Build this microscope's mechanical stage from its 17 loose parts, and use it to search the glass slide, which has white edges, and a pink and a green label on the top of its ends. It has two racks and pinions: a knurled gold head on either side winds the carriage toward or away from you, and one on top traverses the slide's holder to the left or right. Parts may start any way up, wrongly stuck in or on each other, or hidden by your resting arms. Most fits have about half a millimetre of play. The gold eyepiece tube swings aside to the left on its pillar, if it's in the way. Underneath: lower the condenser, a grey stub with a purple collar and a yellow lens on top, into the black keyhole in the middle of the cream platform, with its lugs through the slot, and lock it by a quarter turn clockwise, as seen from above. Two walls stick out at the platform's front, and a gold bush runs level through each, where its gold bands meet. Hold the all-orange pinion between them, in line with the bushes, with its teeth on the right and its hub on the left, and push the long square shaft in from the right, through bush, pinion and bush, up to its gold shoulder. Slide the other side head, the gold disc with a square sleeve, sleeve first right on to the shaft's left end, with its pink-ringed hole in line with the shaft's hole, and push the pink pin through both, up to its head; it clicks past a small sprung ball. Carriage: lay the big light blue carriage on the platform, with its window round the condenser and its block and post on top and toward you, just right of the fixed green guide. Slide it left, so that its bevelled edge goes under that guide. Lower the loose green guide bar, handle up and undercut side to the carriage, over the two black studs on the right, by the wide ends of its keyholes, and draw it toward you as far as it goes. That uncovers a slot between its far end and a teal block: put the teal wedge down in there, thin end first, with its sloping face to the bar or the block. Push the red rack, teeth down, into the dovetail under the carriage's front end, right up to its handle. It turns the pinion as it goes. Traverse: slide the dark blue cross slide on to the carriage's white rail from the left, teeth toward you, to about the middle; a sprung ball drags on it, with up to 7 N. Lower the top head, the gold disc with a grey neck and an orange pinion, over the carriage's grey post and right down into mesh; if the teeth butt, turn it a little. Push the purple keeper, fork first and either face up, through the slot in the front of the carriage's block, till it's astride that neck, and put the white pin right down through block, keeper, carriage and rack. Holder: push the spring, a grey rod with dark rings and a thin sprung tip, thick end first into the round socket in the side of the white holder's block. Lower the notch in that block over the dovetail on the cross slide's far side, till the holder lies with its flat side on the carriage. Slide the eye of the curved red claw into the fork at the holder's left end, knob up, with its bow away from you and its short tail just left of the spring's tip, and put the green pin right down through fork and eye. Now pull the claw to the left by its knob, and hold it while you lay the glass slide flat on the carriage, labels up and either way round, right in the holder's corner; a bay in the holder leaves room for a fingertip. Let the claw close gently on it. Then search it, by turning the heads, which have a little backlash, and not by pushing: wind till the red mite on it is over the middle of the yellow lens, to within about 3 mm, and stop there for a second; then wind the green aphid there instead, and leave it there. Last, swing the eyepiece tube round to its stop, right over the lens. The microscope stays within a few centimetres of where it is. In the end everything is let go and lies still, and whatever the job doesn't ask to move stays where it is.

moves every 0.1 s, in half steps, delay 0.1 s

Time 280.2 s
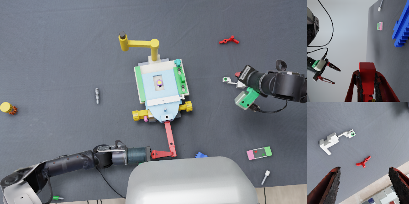C576 R575709322487590541416467543055 L517740264600498505502600502018

L500500506
L500500504
L500500504
L500498506
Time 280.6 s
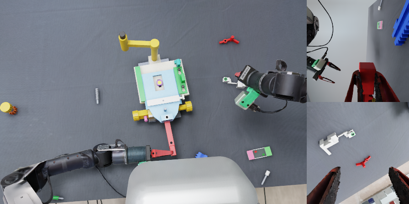C576 R575709322487590541416467543055 L517740265600498505502600502018

L498498506
L498498506
L498498506498502500490
L498498506
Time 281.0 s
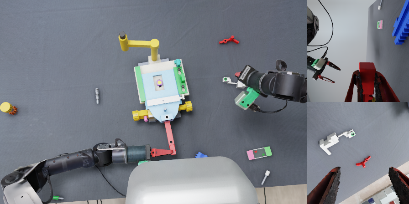C576 R575709322487590541416467543055 L517740266600498505502600501018

L500500504
hold
hold
hold
L499500510500500500508
